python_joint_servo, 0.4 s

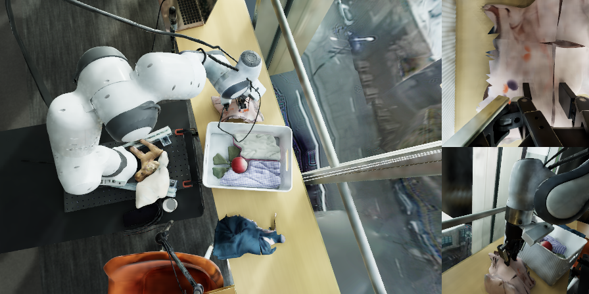R joints 13 34 9 -107 -8 139 29, 589 230 108, -2 0 -100, 5 100 0, 36. Camera 439 -178 1075, 3 20 -98, 99 -14 0
arm.servo_j([0.227, 0.593, 0.149, -1.865, -0.142, 2.432, 0.513])
arm.gripper.move(0.036)

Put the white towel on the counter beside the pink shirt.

arm.servo_j([0.228, 0.599, 0.151, -1.847, -0.149, 2.433, 0.507])
